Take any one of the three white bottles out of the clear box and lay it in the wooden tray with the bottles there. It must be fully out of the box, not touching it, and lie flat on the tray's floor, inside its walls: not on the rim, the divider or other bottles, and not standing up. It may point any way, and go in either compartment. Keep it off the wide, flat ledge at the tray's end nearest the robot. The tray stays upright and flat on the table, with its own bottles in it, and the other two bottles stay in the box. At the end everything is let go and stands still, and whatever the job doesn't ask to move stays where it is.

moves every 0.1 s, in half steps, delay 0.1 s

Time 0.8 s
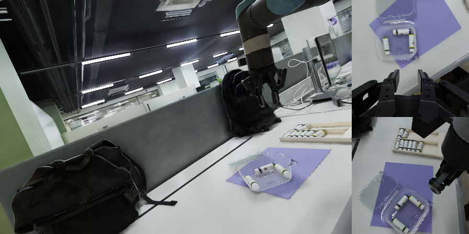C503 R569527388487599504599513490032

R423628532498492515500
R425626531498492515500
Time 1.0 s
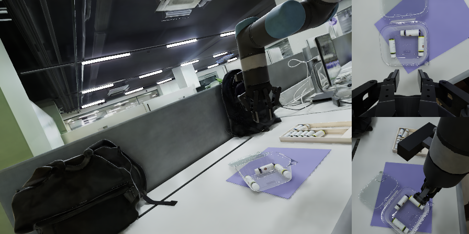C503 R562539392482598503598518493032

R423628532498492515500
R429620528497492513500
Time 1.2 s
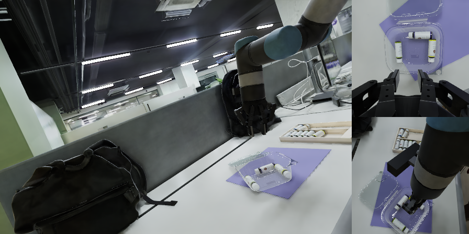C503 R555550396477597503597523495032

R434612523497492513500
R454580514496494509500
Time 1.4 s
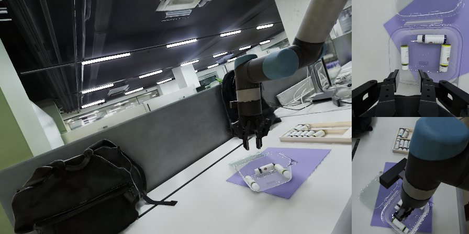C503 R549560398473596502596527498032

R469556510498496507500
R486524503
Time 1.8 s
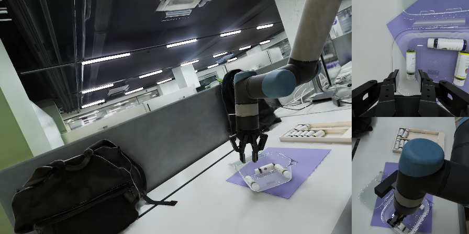C503 R545567400470595501595530499032

R499502496
R499502496
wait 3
R498514499
R494526500
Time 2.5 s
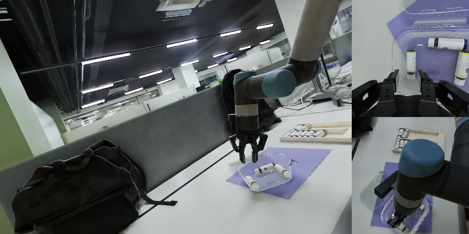C503 R545567400470595500595530499032

R490546501
R485558500
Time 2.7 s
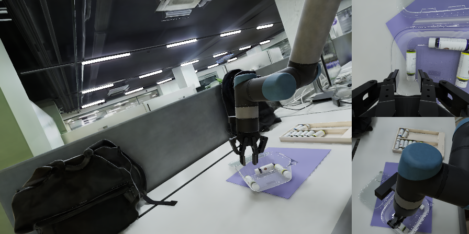C503 R544571400470595500595530499032

R487562499
R487556499
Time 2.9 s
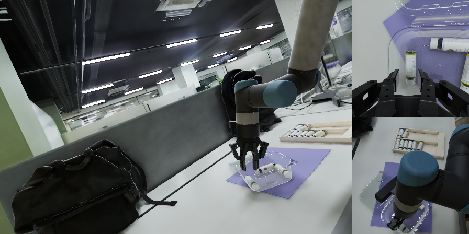C503 R542577400470595500595530499032

R492542500
R494532500
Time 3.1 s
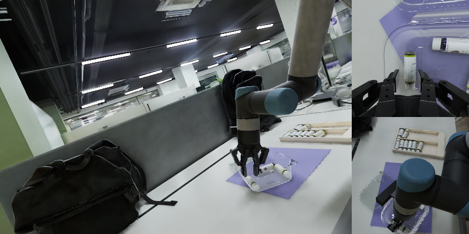C503 R541581400470595500595530499032

R502524501500498492500
R507522502500498484500
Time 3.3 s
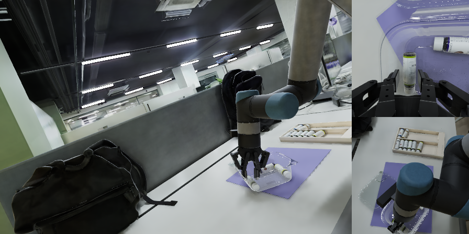C503 R541583400471596500596529499032

R513514503500500477500
R517508502502502475500
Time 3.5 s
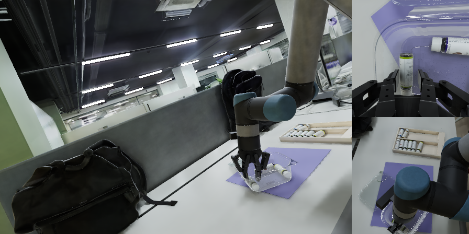C503 R542585400478598499598522500032

R513502501500500484500
R505500503500500494500
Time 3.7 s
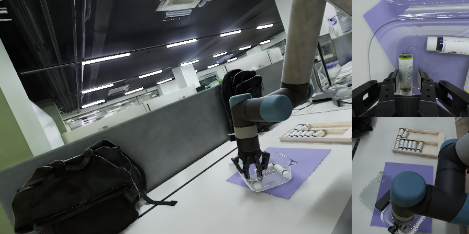C503 R544586399485599500599515499032

R499498504
R499498504
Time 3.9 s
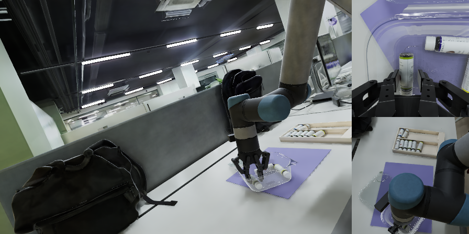C503 R544586399485599499599515499032

hold
hold
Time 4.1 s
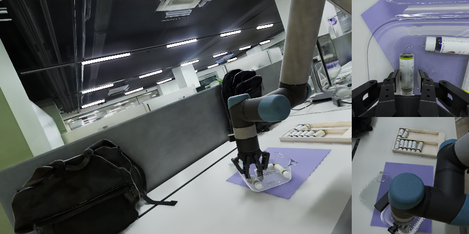C503 R544586399485599500599515499032

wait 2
R500498502502500500468
R500496502500500500468
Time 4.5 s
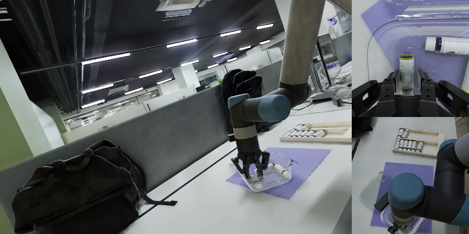C503 R544585400485599500599515499030

R500496502500500500469
R500498500500500500478
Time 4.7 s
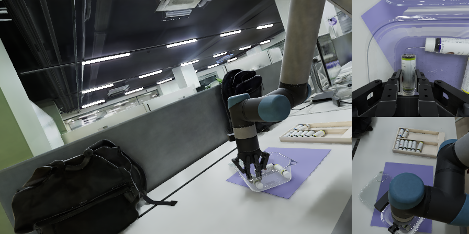C503 R544585400485599499599515499022

R500498500502500500478
R500498500500500500478
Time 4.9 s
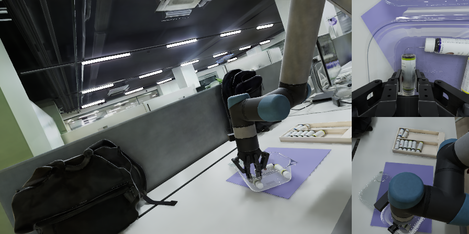C503 R544585400485599500599515499022

hold
R502484500
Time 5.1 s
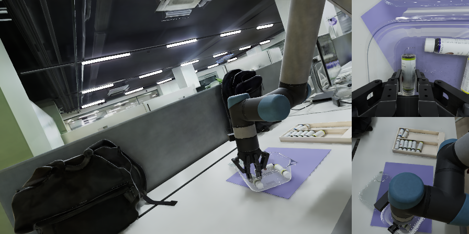C503 R544585400485599499599515499022

R506470500
R516436500
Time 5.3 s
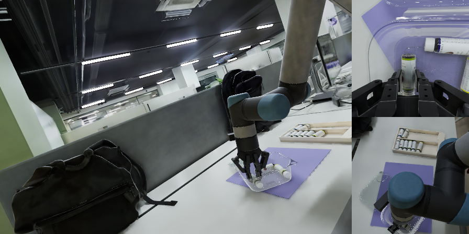C503 R544583400485599500599515499022

R525412500
R550400512502496500490
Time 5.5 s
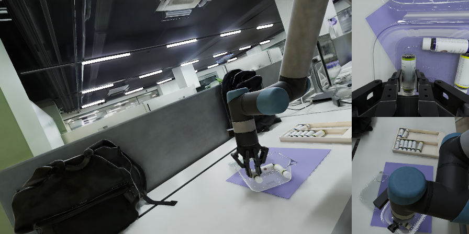C503 R546576400485599500599515499022

R569410522501494498490
R603444542501488496490
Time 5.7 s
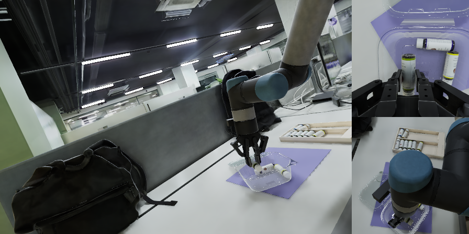C503 R552567402486599500599514501022

R623474553499486496490
R640502565501482496490
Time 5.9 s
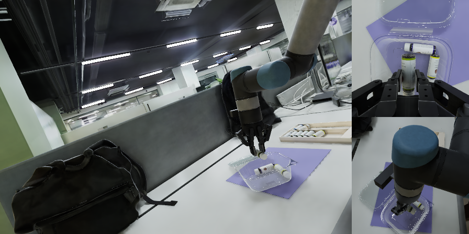C503 R563564406487599499599513506022

R640508563501484496490
R640512563500484494490
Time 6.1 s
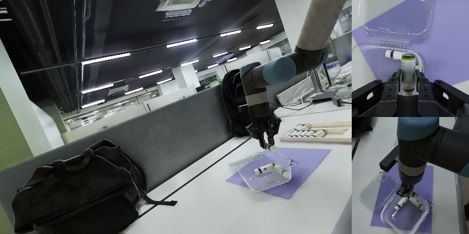C503 R575564412488599499599512511022

R640514563499484494490
R640516563500482494490
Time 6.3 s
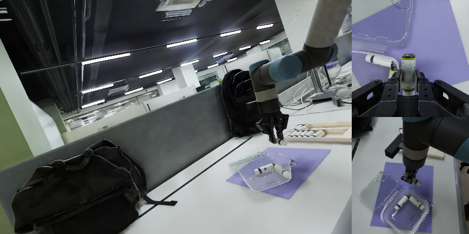C503 R588565418490600499598510516022

R640516563500482494490
R642516563500482494490
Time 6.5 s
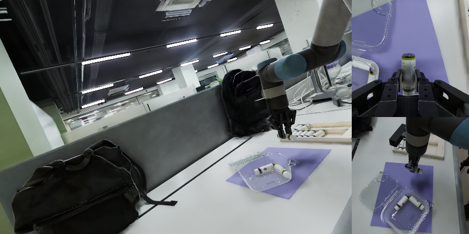C503 R601567424492600499597508522022

R640516565501484496490
R640516563501484496490
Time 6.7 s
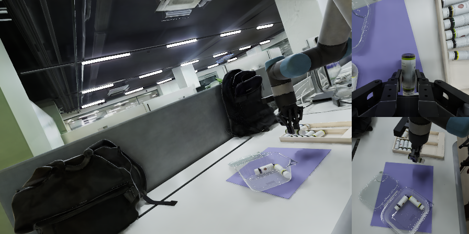C503 R614568430494600499596506527022

R640516563501482496490
R640516565500482494490
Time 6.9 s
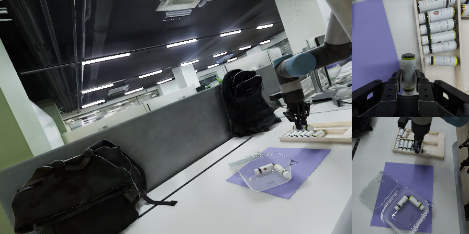C503 R626569436496600499594504532022

R640516565500482494490
R628516558501486496490
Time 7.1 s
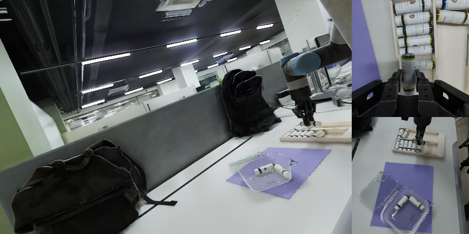C503 R639570442498600499593502538022

R616514551501486496490
R584512537500490498490
